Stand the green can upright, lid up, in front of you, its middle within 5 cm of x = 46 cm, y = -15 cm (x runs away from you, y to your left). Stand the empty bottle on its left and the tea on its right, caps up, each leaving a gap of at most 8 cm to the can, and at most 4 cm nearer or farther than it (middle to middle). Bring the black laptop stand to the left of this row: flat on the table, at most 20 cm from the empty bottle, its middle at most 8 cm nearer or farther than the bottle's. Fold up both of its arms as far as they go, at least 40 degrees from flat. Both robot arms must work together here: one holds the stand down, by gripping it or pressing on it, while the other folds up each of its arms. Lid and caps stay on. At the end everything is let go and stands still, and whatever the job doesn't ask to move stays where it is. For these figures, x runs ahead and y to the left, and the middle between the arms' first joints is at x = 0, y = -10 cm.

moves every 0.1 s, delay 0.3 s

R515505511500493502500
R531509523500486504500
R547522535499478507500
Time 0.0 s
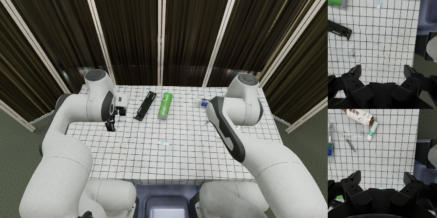C557 R572702359497600501495501400085e570619240 L445702361500600500501500400085e444619242

R558534543496473508500
R561546547494470507500
R559554549492469506500
R555559550492468506495
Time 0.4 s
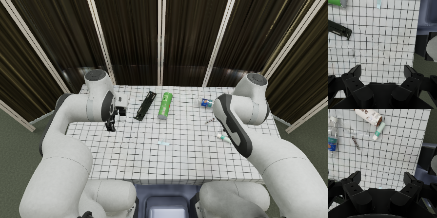C557 R581704365490599504514505401085e573616248 L445702361500600500501500400085e444619242

R552560549491468506495
R549561548491468507495
R548561547491468507500
R548563545491468507500
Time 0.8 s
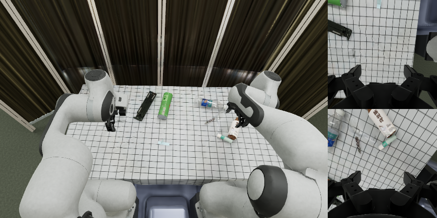C557 R597716374484599496541503409082e577612269 L445702361500600500501500400085e444619242

R547565542490468507500
R545564538489469507500
R544564535489471507500
R537557529491477506500
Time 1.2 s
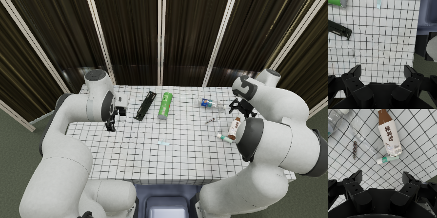C557 R611733386481597484569501427080e578615300 L445702361500600500501500400085e444619242

R529550524493483505500
R517532516495491505500
R507516510497496505500
R501504506499498504500
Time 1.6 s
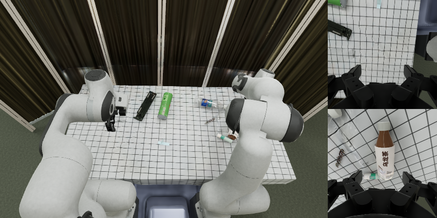C557 R624750394485594470586498450080e580627325 L445702361500600500501500400085e444619242

R498499504500499504500
R497498502500500504500
R497500500499500504500
R498501500500500503500
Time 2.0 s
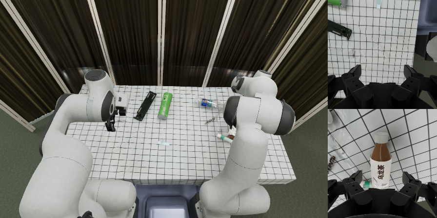C557 R628757397486593466589497455080e582634332 L445702361500600500501500400085e444619242

R499502501
R500502501
R500502501
R500502501
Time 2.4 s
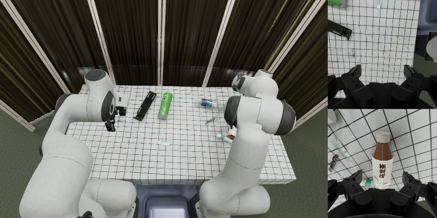C557 R627756398484593466589499455080e582634332 L445702361500600500501500400085e444619242

R500502501
R500502500
hold
hold
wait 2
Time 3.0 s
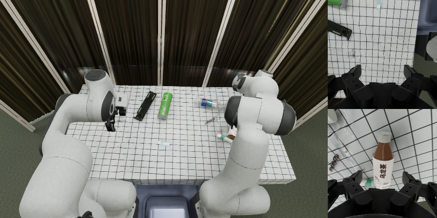C557 R627756398483593466589500455080e583634333 L445702361500600500501500400085e444619242

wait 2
R498513494
R495527488
R495528487
R494534485500501500500
R493534485
R494530487
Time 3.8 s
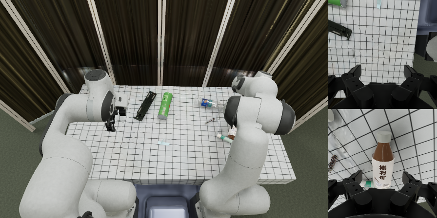C557 R626760396483592466589500455080e583635333 L445702361500600500501500400085e444619242

R494526489
R496517492
R497511494
R498506496
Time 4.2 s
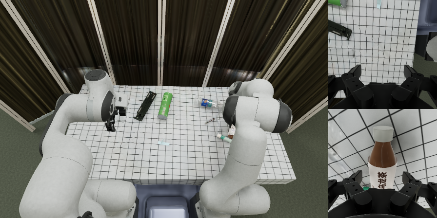C557 R624770392483592465589499454080e583637336 L445702361500600500501500400085e444619242

R498504497
R499502497
R499502497
R499502497
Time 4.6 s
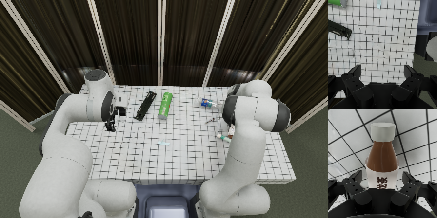C557 R624773391483592465589499454080e583638337 L445702361500600500501500400085e444619242

R498502497
R498501497502499500460
R498500497501500500460
R498498498501500500460
R498496499501500500460
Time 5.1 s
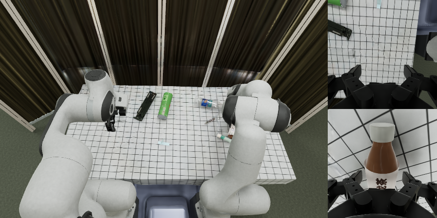C557 R624774391483592466589499454079e583638337 L445702361500600500501500400085e444619242

R499496499501500500460
R499496499500500500460
R499491499500500500460
R499487500
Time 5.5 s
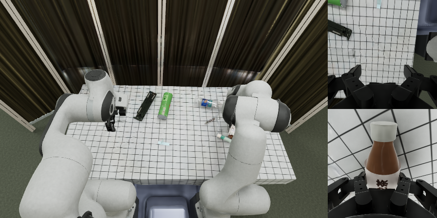C557 R624775391483593466589499455053e583638337 L445702361500600500501500400085e444619242

R499478500
R500471500
R500465498
R500462496
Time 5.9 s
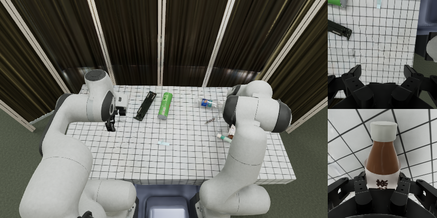C557 R624774391483593467589500454053e583637336 L445702361500600500501500400085e444619242

R502470494
R504480493497499499490
R506489491496499498490
R506494491495499498490
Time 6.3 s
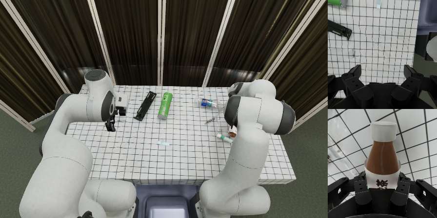C557 R622767393481593469589503454053e583634333 L445702361500600500501500400085e444619242

R506496491495499497490
R506495493495499497490
R506495495496499497490
R504495498497500498490
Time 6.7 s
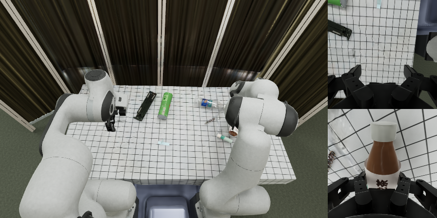C557 R622764392481593469589503454053e583632331 L445702361500600500501500400085e444619242

R502496501
R501497503
R500498503
hold
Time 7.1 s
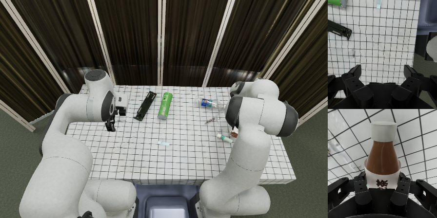C557 R624763390482592466589501455053e583632331 L445702361500600500501500400085e444619242

hold
hold
R501502499
hold
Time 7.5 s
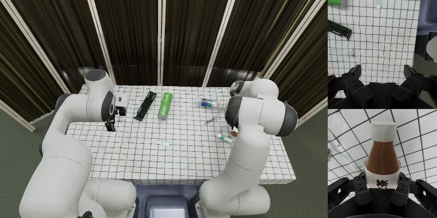C557 R623762391483592466589500455053e582632331 L445702361500600500501500400085e444619242

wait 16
R492487503508506496490
R483474503514513492490
R467464502522520486490
R451455497527525483490
R441455491528526482490
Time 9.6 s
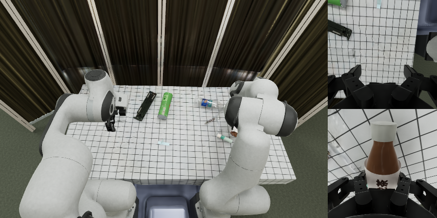C557 R624763392485594470587498451053e581629327 L445702361500600500501500400085e444619242

R437459486526525482490
R442469484523523484490
R452477486520521486490
R467484489515515492490
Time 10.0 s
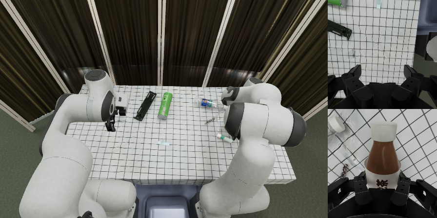C557 R615754396501600493574494433053e576621315 L445702361500600500501500400085e444619242

R472487493514514491490
R475487496513514490490
R479488498511512492490
R469488499512514490490
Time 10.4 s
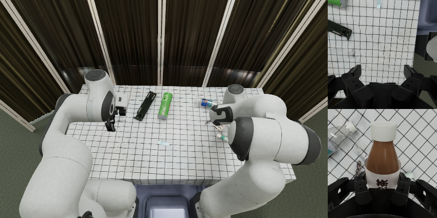C557 R602749393519598508559495420053e574614301 L445702361500600500501500400085e444619242

R464486499513516486490
R455485497513521480490
R448483497514524475490
R441482501513526470490
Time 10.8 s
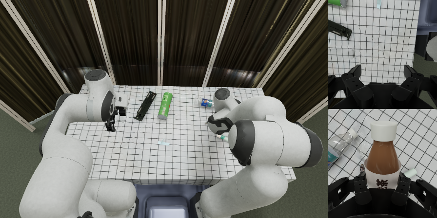C557 R596748393533593514548497412053e573613298 L445702361500600500501500400085e444619242

R439484505512526467490
R441492508509526466490
R442503510505527467490
R446514508501527470490
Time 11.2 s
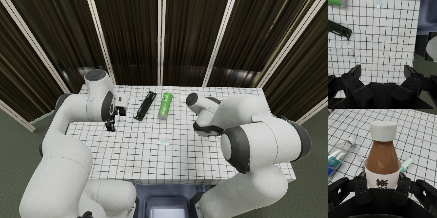C557 R580742390564576512521498402053e564615301 L445702361500600500501500400085e444619242

R450520508499526473490
R456523507498521479490
R461522505497518484490
R469522502498513491490
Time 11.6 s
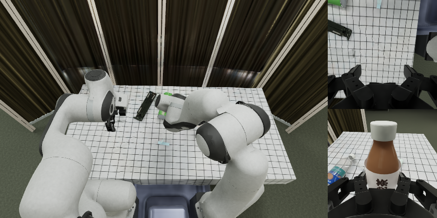C557 R565739391585553501500501400053e550622313 L445702361500600500501500400085e444619242

R475519499499509496490
R483518496499506499490
R489516493499505500490
R493515491499505500490
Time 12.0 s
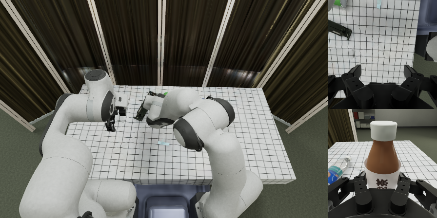C557 R554747394592537488487501401053e536637327 L445702361500600500501500400085e444619242

R494515491499505501490
R493515491499504501490
R493515492500504501490
R493515493500504502490
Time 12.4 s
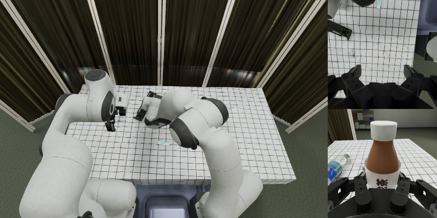C557 R553751394592536487486501401053e534642330 L445702361500600500501500400085e444619242

R493515494500504502490
R493514494500504502490
R493513494500504502490
R493510494500504502490
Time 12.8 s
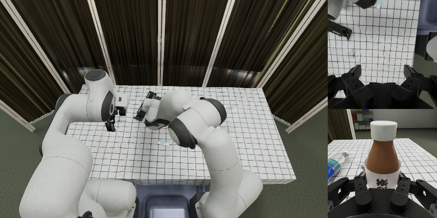C557 R553754394592536487486501401053e533644331 L445702361500600500501500400085e444619242

R493508493500504502490
R493506493500504502490
R493505493500504503490
R493505493500504503490
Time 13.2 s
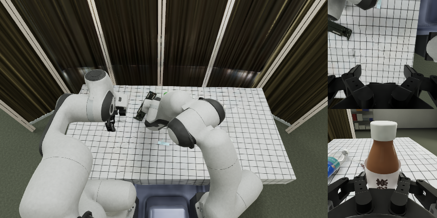C557 R553756394593536487486501401053e532645332 L445702361500600500501500400085e444619242

R493505493500504502490
R495504495500503502490
R496503497
R498502498
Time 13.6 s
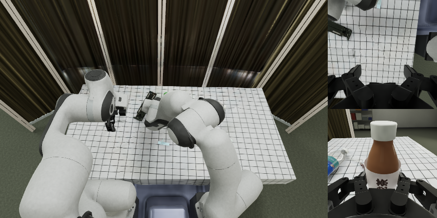C557 R553757393592537486484501401053e532645332 L445702361500600500501500400085e444619242

hold
hold
hold
hold
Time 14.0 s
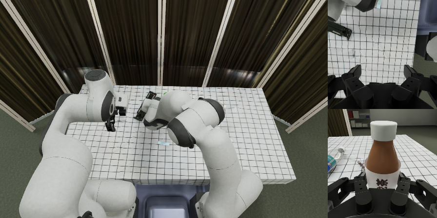C557 R552758392591538484482500402053e532645332 L445702361500600500501500400085e444619242

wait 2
R500500500500500500525
R500500500500500500525
R500500500500500500525
R500500500500500500520
R490496501499500499509
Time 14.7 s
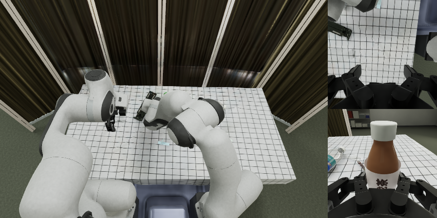C557 R552758392591538484482500402058e532646332 L445702361500600500501500400085e444619242

R480492503
R458484506
R440478510
R454469510500498512500
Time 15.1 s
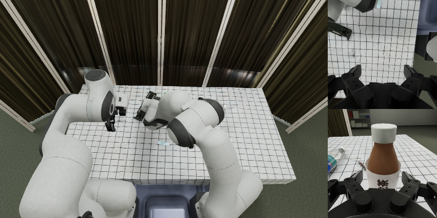C557 R551757392591538484482501402078e532646332 L445702361500600500501500400085e444619242

R475462509502497524500
R515455504503497531505
R547446498504498536505
R571442489504498537506 L513502516500495501500
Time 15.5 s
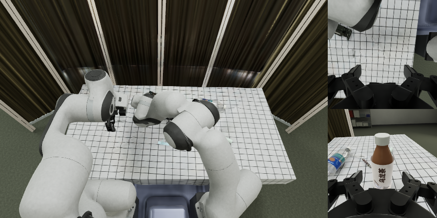C557 R534749395589544486484502401079e532642328 L445702361500600500501500400085e444619242

R580444480504497536500 L526505532500489502500
R582450474504496534500 L542512551499481502500
R579457471504495533500 L553521565498477503500
R576463472505494532500 L556531572496474502500
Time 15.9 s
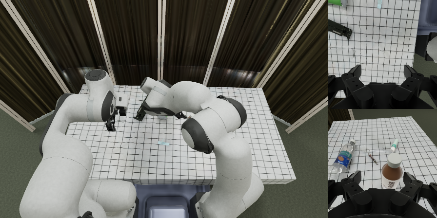C557 R548733400569572489483501401084e548626316 L446701363499600501505501400085e445617246

R574467475505494531500 L557538575495472502500
R574470478505495530500 L554542575494470501500
R573473480505495530500 L551544574495469501500
R571480483505495529500 L547544573495469502500
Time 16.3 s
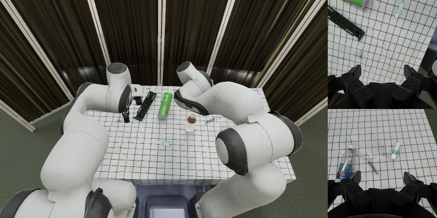C557 R571721397546588492485499401085e566613297 L459705376495600502526504403085e448613259

R569486486506495527500 L545545573496469503500
R557499489505496521500 L545546572496469503500
R546508492504496515500 L546547571496469503500
R524510497503496508500 L548549569495469503500
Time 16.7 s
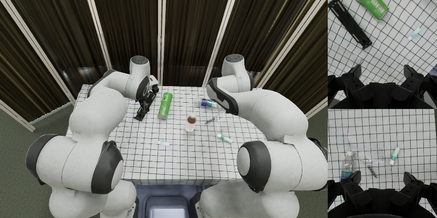C557 R595711392517599495487498401085e576611283 L475716394494600496555500416085e451612288

R508509501502497504500 L549551567495469503500
R499508503501497501500 L548552565495470503500
R497508504501497501500 L547553565495470504500
R498508503501497501500 L542552561495472504500
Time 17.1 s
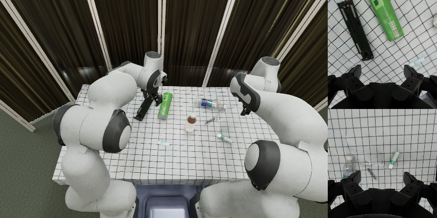C557 R610711389500600499488499401085e579611280 L490731415494599490581499441085e453622317

R498508503 L540551559495473504500
R499507502 L534545551496480503500
R500506500 L529539544498486502500
R500503499 L519525530499492501500
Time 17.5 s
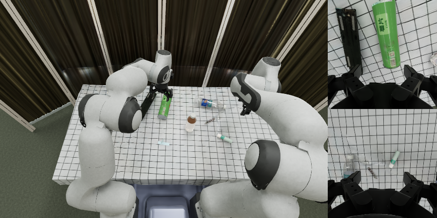C557 R610711390500600500490500401085e579611280 L502743428496599484593498464085e459636336

L511513519499495501500
L505504511499497501500
R500498499 L502499507
R500498499 L501499505
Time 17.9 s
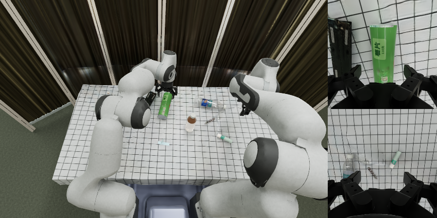C557 R610713390500600500491499400085e579611282 L510754439497598482597498477085e464651347

R500498499 L502502503
R500498499 L502504503
L502505502
L502504501
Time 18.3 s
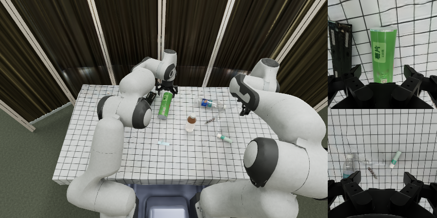C557 R610713390500600500491500400085e579611282 L510754440497598481598499478085e465654348

L501502501
hold
L499498500
L499497499
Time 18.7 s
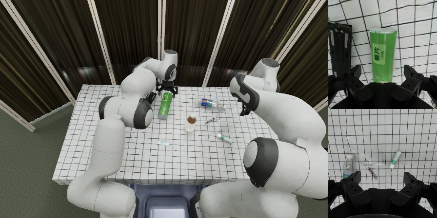C557 R610713390500600500491500400085e579611282 L511755441496598481598500479085e466656348

L500498499
L500499498
L500499498
L500499498
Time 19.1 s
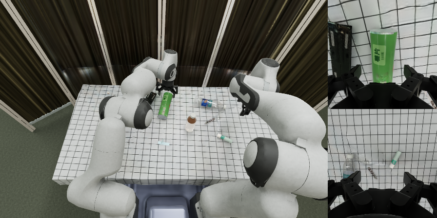C557 R610713390500600500491500400085e579611281 L511755441496598481598500479085e466656349

L500499498
L499499498
L499499498
R500501498 L499499498
R500501498 L499499498
L499499498
L499499498
L499499498
L499499498
L499499498
L498514495
L498528492500502500500
L498529493
L498534495
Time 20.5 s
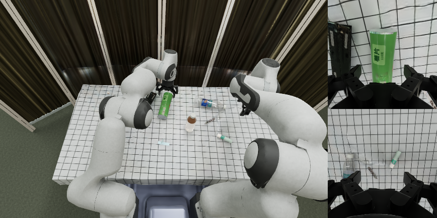C557 R610713390499600500491500400085e579611281 L511755441497598481598499479085e466656349

L499536497
L499534500
L500532501
L501526504
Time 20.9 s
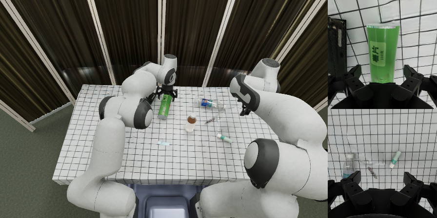C557 R610713390499600500491500400085e579611281 L510762437496598479598500479085e466656349

L502520505
L503515507
L503512507
L503510508
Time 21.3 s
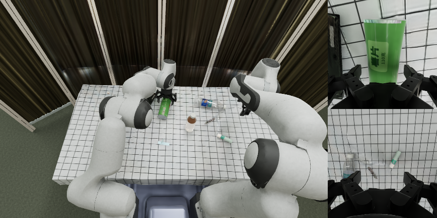C557 R610713390499600500491500400085e579611281 L509769435496598479598500479085e466657349

L503510508
L503510508
L503509507
L503509506502501500460
L502508505501501500460
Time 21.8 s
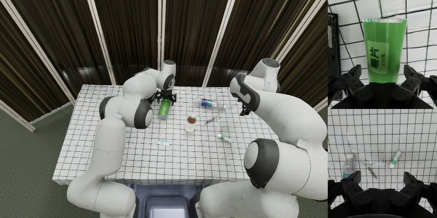C557 R610713390499600500491500400085e579611281 L509770435496598479598499479085e466658349

L501504504501501501460
L501501504501501501460
L501501504501501501460
L501501504501501501460
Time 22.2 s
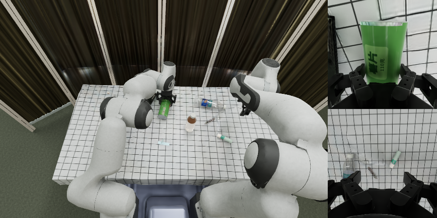C557 R610713390499600500491500400085e579611281 L510773436497598480598499479066e466659350

L501496504501501501460
L501492504
L500483504
L499474503
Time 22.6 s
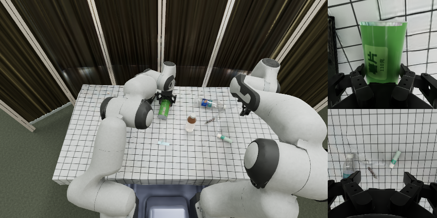C557 R610713390499600500491500400085e579611281 L510773436497598481598499478065e466659350

L498467502
L496461498
L496466496
L496473494
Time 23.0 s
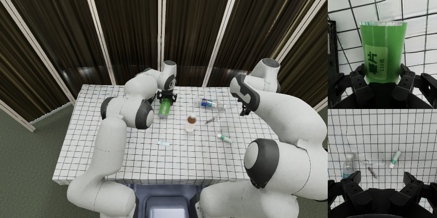C557 R610713390499600500491500400085e579611281 L511771438497598482598499478065e467658350

L496481492
L496486492
L496488492
L497489493
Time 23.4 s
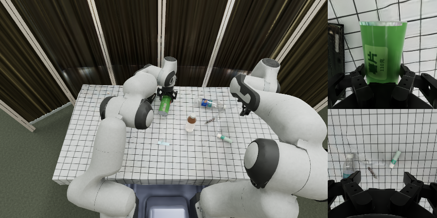C557 R610713390499600500491500400085e579611281 L511765439497599483597500478065e467657349

L498491494
L498494495
L499498495
L499501496
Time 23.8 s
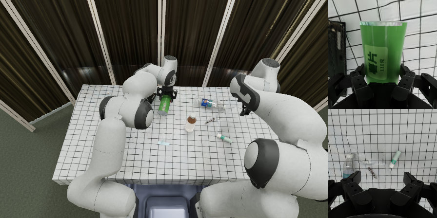C557 R610713390499600500491500400085e579611281 L511763438496598482597500478065e466655348

L500502497
L500502499
hold
L501500502
